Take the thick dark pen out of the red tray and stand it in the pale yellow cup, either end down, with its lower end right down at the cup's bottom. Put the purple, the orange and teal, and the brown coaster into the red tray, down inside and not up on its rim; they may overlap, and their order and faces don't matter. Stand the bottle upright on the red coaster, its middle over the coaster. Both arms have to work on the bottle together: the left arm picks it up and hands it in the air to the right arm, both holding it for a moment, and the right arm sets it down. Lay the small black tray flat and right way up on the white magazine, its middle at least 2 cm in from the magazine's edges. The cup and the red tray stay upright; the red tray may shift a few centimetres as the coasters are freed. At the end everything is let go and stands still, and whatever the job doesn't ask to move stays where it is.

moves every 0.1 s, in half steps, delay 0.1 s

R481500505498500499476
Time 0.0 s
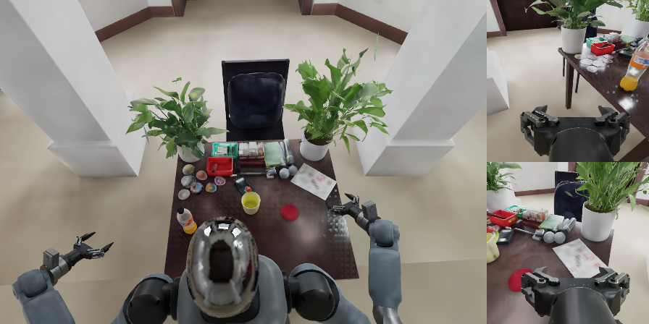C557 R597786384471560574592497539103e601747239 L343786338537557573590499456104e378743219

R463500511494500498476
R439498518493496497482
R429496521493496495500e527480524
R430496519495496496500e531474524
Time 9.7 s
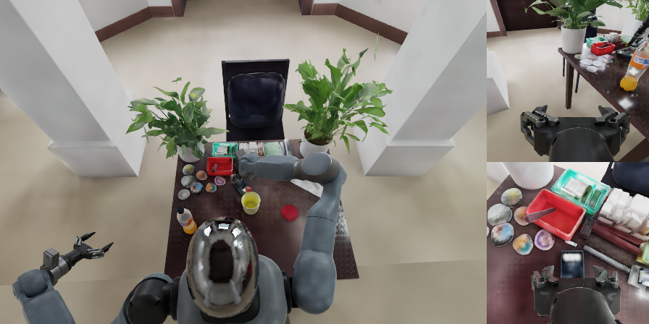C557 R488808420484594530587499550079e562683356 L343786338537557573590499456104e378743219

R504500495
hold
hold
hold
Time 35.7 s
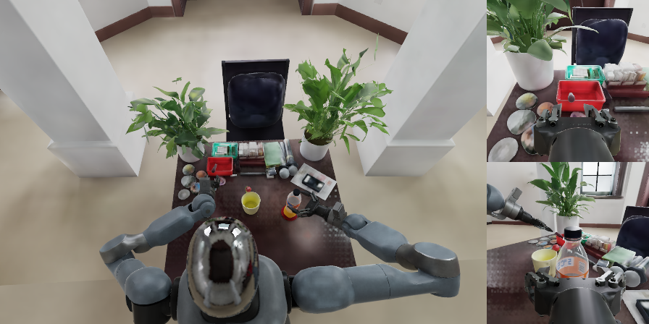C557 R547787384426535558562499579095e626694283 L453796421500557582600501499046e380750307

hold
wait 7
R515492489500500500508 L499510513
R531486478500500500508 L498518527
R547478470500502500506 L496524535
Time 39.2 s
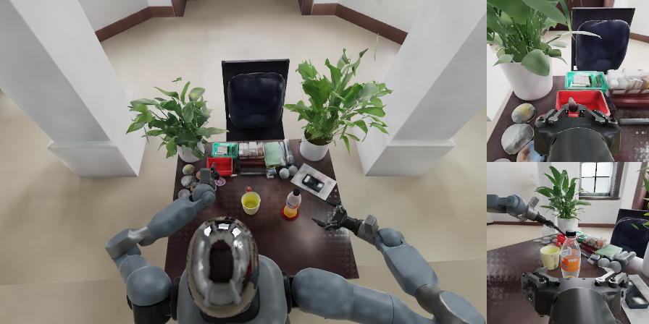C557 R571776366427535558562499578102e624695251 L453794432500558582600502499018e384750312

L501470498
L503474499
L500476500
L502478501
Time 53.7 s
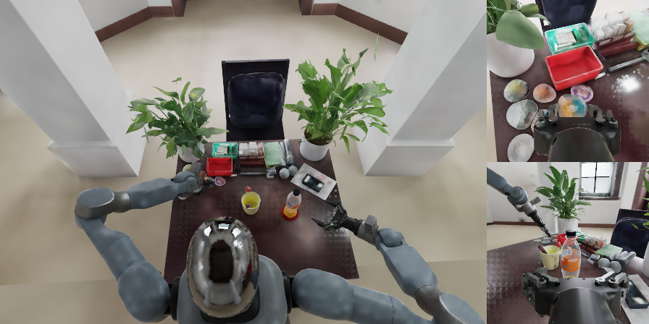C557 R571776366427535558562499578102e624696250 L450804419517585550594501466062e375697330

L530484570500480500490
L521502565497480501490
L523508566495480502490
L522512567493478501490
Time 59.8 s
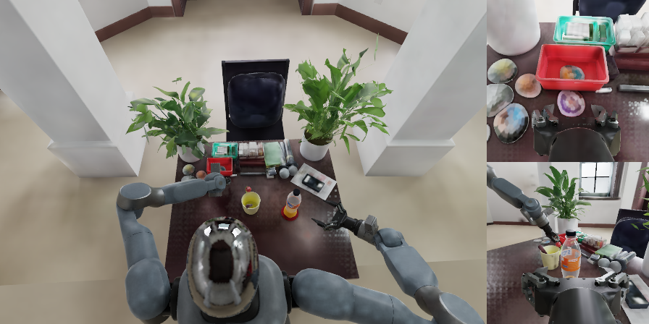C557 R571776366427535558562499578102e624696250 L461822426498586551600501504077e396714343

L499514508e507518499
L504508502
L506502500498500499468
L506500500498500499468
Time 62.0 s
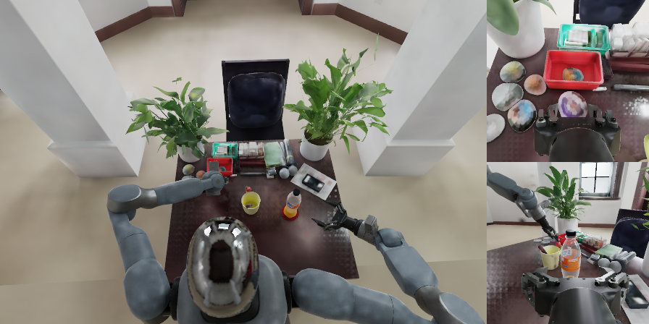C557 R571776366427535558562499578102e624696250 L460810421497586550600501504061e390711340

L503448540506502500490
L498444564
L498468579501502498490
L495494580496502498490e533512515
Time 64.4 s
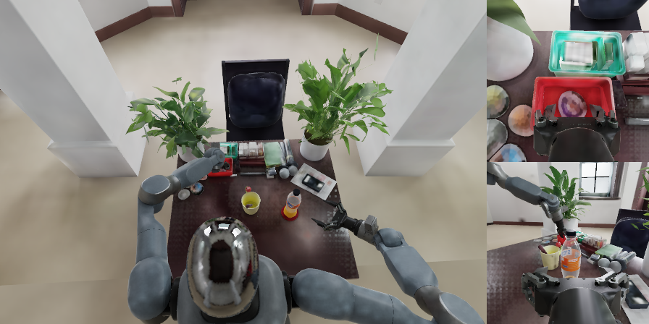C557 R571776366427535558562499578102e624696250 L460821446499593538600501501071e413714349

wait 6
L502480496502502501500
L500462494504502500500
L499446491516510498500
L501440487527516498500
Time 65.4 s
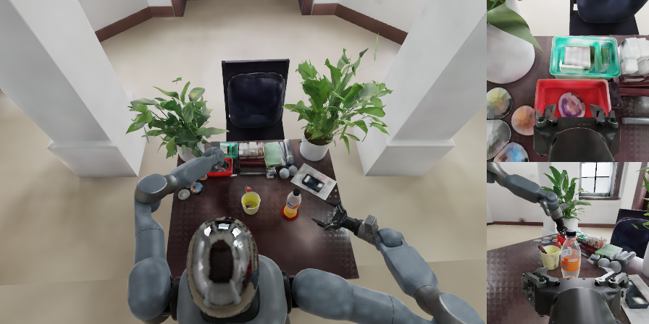C557 R571776366427535558562499578102e624696250 L460815446500591542600501499071e409711348

L505440476529520497500
L513440473529522497500
L496446472528526496500
L485454468524530495500
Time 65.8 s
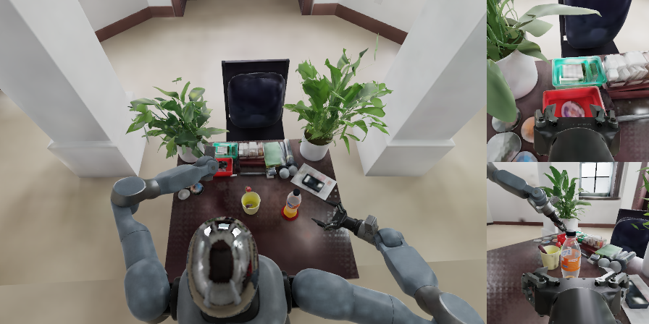C557 R571776366427535558562499578102e624696250 L459802444508579560599501486071e392704342

L455474467514534497510
L445490465508538497510
L429498469505536498508e423496434
L427502468503534499500e435502437
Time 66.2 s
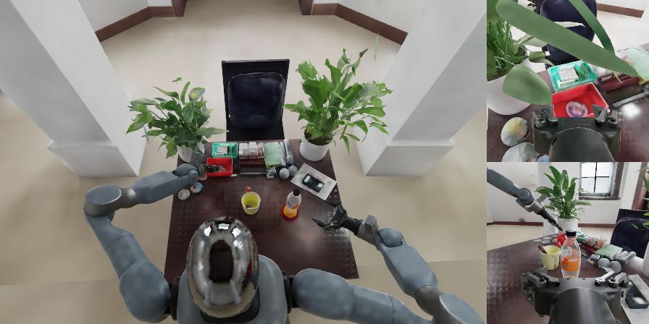C557 R571776366427535558562499578102e624696250 L451797438527572564592501460079e377700332

L454504479501518498500
L450502484502518501500
L445500475503532499500
L435502489502518501500
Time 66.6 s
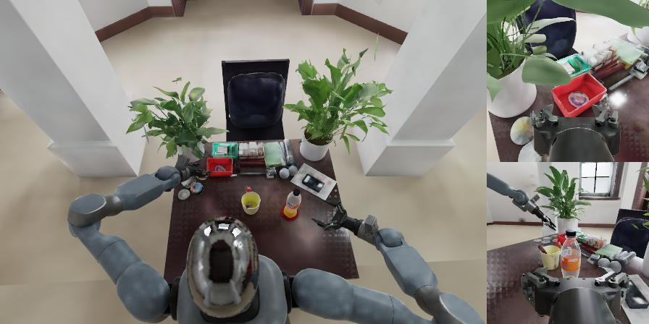C557 R571776366427535558562499578102e624696250 L443797432541570558581500442081e369699323

L440512493503518499500
L450518484505532498500
L438524492502516501500
L458536502500508500500e501530498
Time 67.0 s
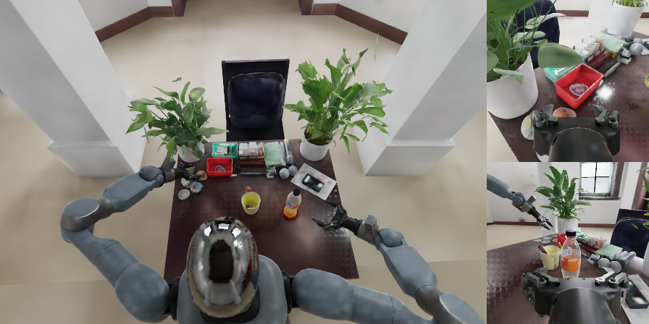C557 R571776366427535558562499578102e624696250 L432799429552569551570501428081e366699320

L484542502503514499500e511540509
L475550503503512499500
L478538506501508498500
L483530506500506500500
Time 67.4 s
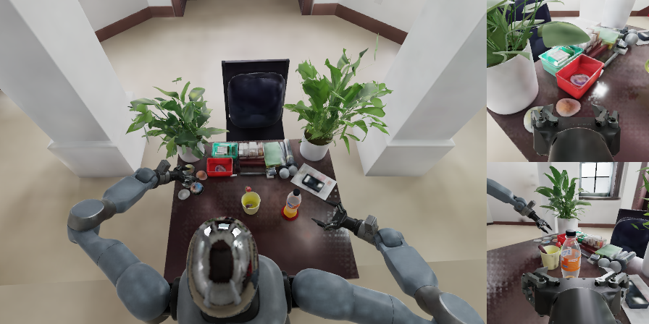C557 R571776366427535558562499578102e624696250 L429807429557567547563501422081e367705321

L488524504
L488522502500504500500
L494520500
L491518501502502501500
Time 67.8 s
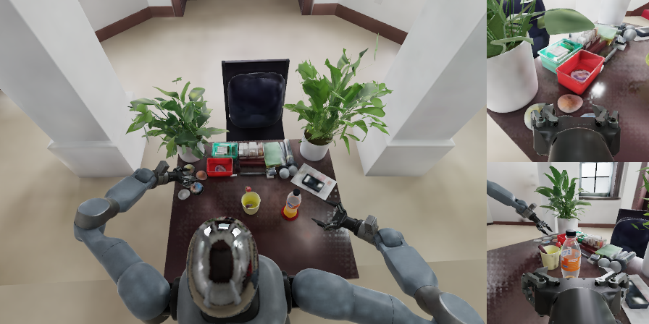C557 R571776366427535558562499578102e624696250 L427811429559567545560501420081e370708323

L494516500
L494518500500504500500
L496516500
L493512501
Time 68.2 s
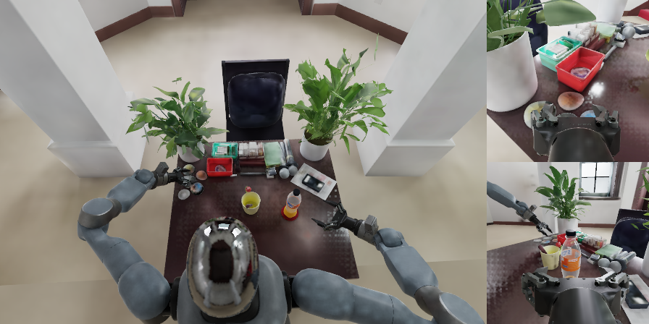C557 R571776366427535558562499578102e624696250 L426813430560566545558501419081e371710324

L496506498
hold
hold
L514518508
L528532516
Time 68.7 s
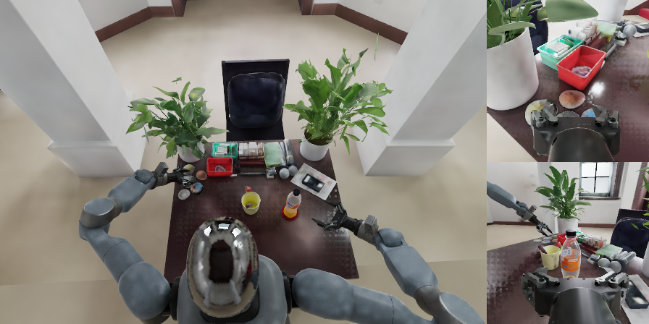C557 R571776366427535558562499578102e624696250 L426815430560566545558502419081e372711325

L538542524
L532544528
L521534522
L511522515
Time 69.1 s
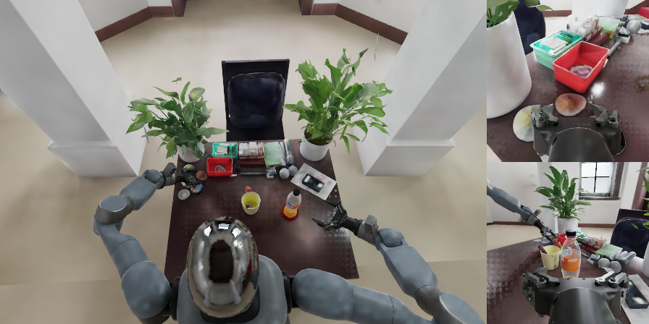C557 R571776366427535558562499578102e624696250 L434822434561566544558501418081e379717330

L500510511
L502504505
L500504500500500500473
L498504499498500499473
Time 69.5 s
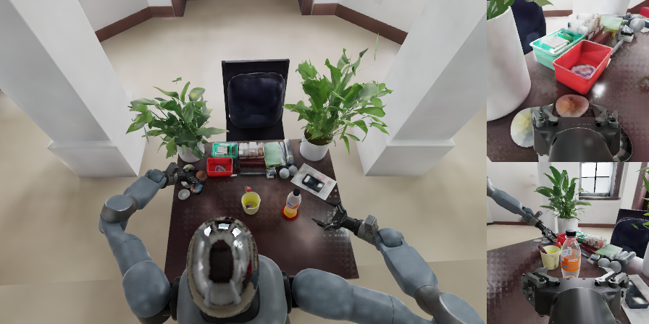C557 R571776366427535558562499578102e624696250 L435824436560566545558502419078e382719332

L499504497497500501479
L497506497499498502485
L497506497499500502485
L496506494497500501485
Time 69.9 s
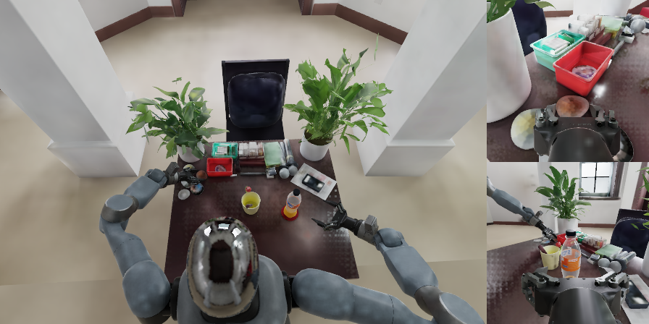C557 R571776366427535558562499578102e624696250 L435824437560566545558502419069e382719332

L495494496
L494482498
L489472495
L488462497e473486482
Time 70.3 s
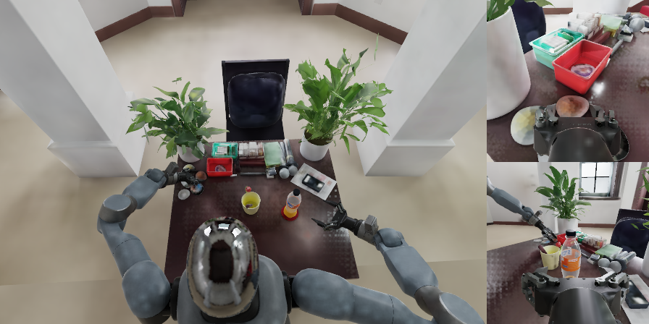C557 R571776366427535558562499578102e624696250 L434823435560567544558501419069e380718331

L476454490e462480471
L469444485
L471448486
L481454488
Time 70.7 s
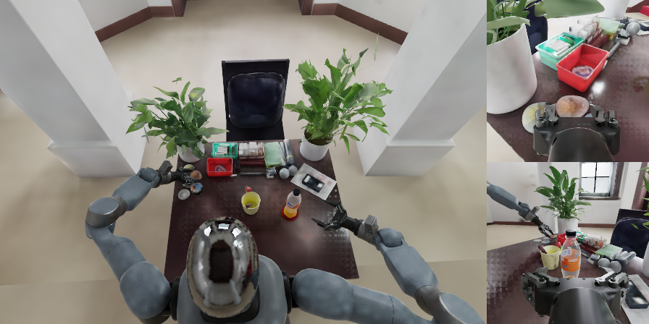C557 R571776366427535558562499578102e624696250 L428815432559568544559501419069e374713326

L496474494
L500486500
L506492502
L503492503
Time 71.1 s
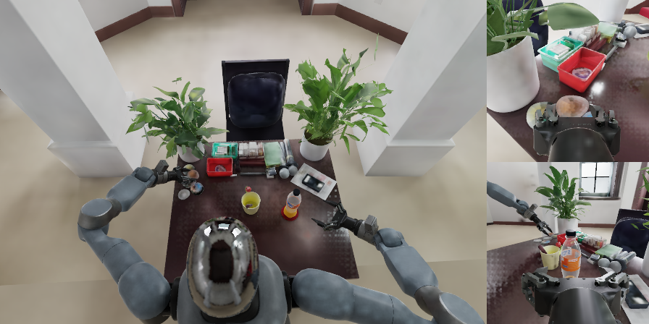C557 R571776366427535558562499578102e624696250 L426812430560567544558501419069e371711324

L502492505
L502492505
L501494503
L501494503
L501496503
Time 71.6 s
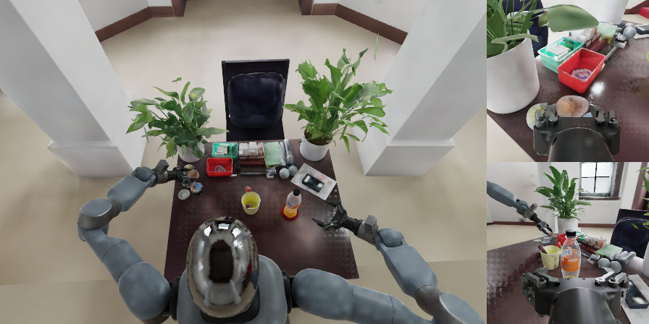C557 R571776366427535558562499578102e624696250 L426811431560567544558501419069e371710324

hold
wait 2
L506482500500492500490
L512464498499486502490
L538448498497476503490
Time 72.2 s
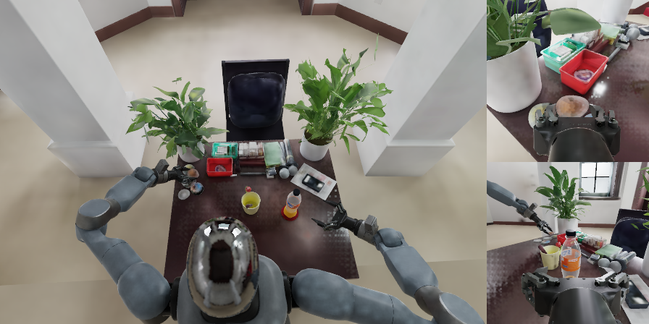C557 R571776366427535558562499578102e624696250 L426809431557568547562502422069e369709323

L558446500495468502490
L584462502496468500490
L585482509496468500490
L560498501496484500490e511524509
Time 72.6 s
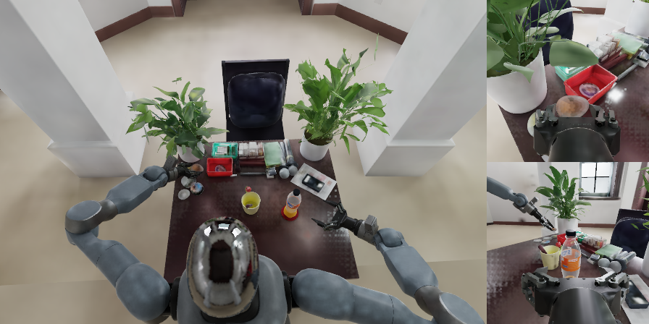C557 R571776366427535558562499578102e624696250 L434801434542570558580502440069e366705320

L559502503496482500490e518532514
L552506517497466503490
L565502505498482499490
L563502504496482498490
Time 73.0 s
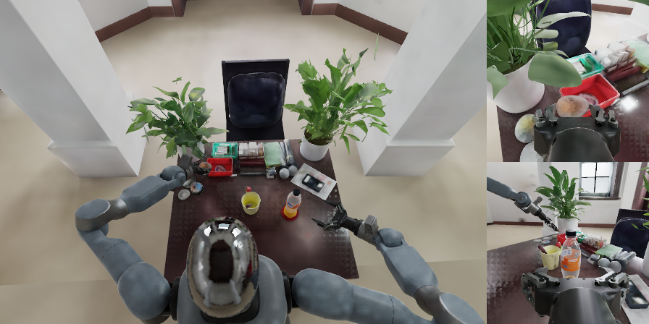C557 R571776366427535558562499578102e624696250 L446800437531571563589501455069e371710324

L551506519495466502490
L563500510497482501490
L548512509493482501490
L531526519488468504490
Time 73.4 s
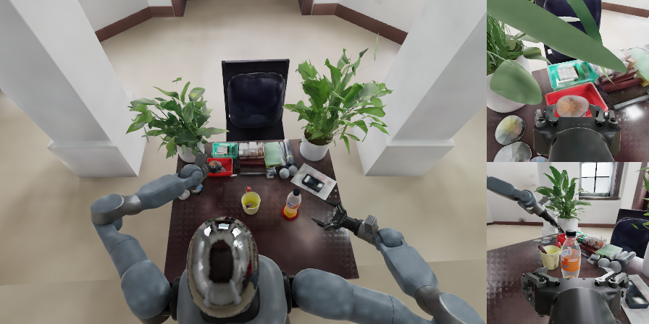C557 R571776366427535558562499578102e624696250 L455801440519574565596501471069e380715332

L547540517480470502490
L519548516477474504490
L495538517483482504490
L495532511487488501490
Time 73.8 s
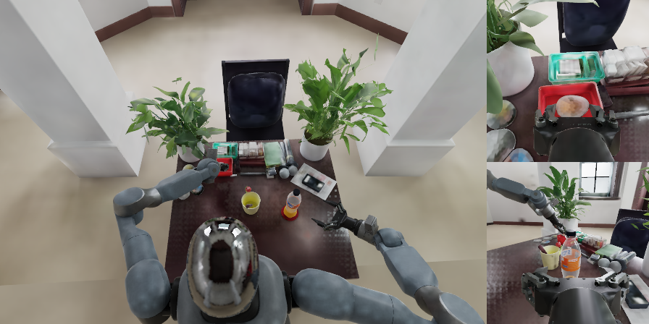C557 R571776366427535558562499578102e624696250 L461808443505582557599500490069e394719340

L494532509487488501490
L497528507488490502490
L498522506490492503490
L497514503495494502490e521488513
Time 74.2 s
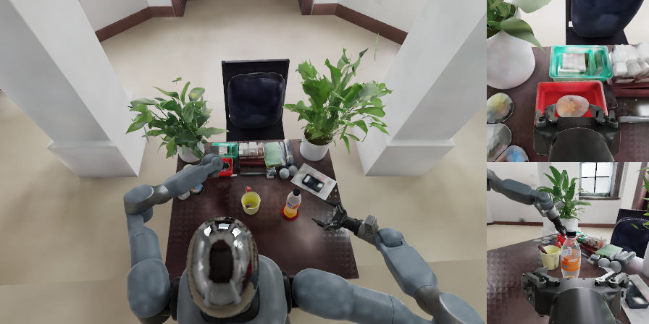C557 R571776366427535558562499578102e624696250 L461813445501587550600500497069e401721343

L499512502e513486510
L498512504
L499514502497500501490
L502516501
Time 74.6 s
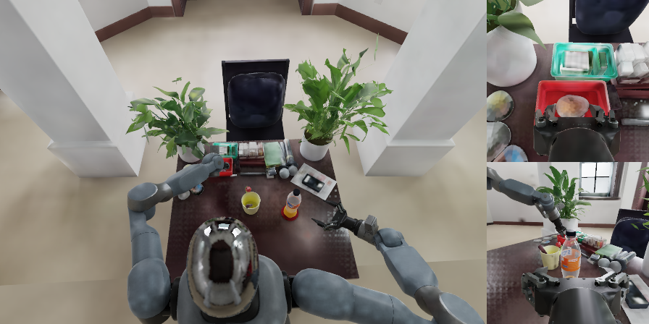C557 R571776366427535558562499578102e624696250 L460815446500587549600501499069e403720344

L502518501
L501514498
L501508498497500501514e509490506
L503504499498500499511e506488507
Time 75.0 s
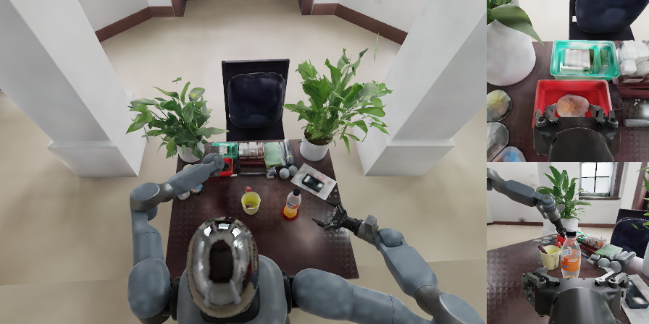C557 R571776366427535558562499578102e624696250 L460818446499588547600501500070e405720345

L501498503502500501509
hold
hold
hold
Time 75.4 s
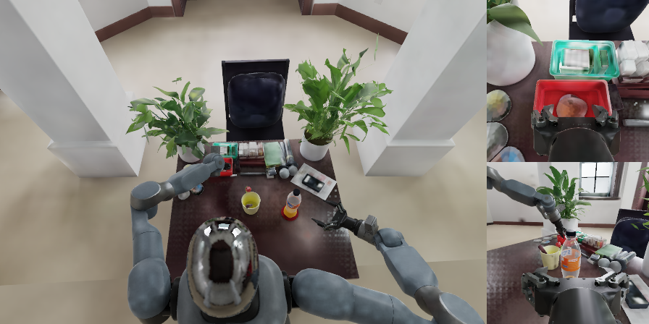C557 R571776366427535558562499578102e624696250 L460818446499588548600501500079e405719345

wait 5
L502482496503500499500
L501462492506500500500
L501430481517500500500
L509410467529502499500
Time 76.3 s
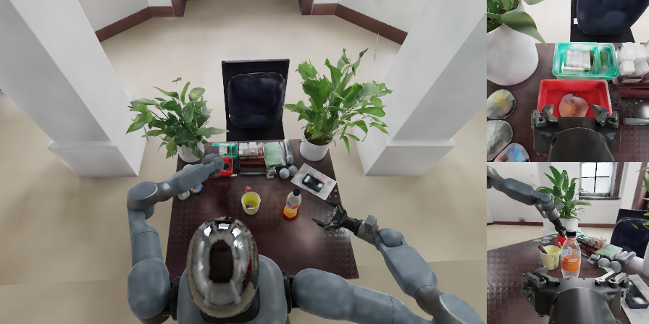C557 R571776366427535558562499578102e624696250 L459813445498586551600502501079e401717344

L513422436529504499524
L520440413526506500524
L520468430515506500517e455514467
L517488459505504498505e478518480
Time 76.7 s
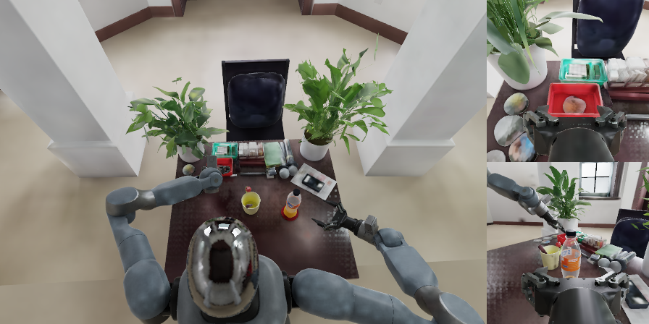C557 R571776366427535558562499578102e624696250 L459799434498574567600502501099e388714338

L508492481
L500490489504500500500
L502492490
L501496487503500499500
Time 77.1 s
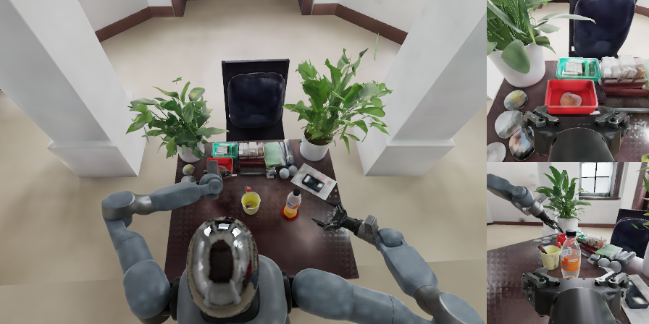C557 R571776366427535558562499578102e624696250 L461797429499573569600501500102e385716335

L500496489
L498498495
hold
hold
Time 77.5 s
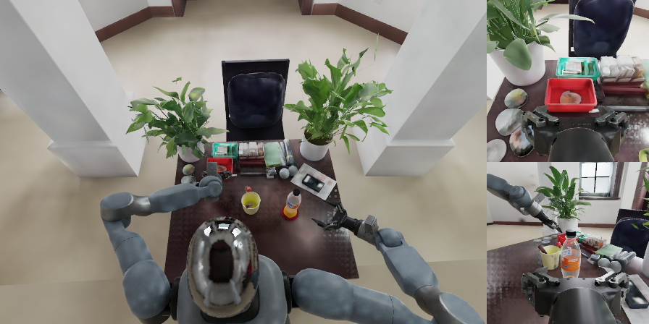C557 R571776366427535558562499578102e624696250 L461797427500572569600501500102e384716335

hold
hold
hold
hold
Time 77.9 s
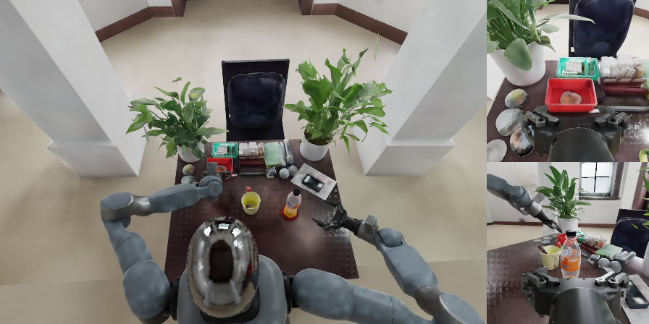C557 R571776366427535558562499578102e624696250 L461797428499572569600501500102e384716334

hold
hold
hold
hold
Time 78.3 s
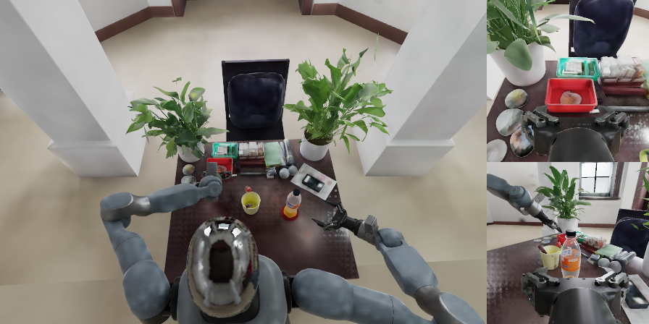C557 R571776366427535558562499578102e624696250 L461796428499572569600501500102e384716334

hold
hold
hold
hold
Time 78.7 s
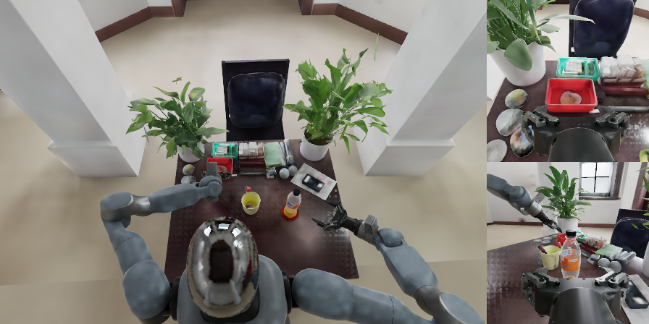C557 R571776366427535558562499578102e624696250 L461796428499572569600501500102e384716334

done
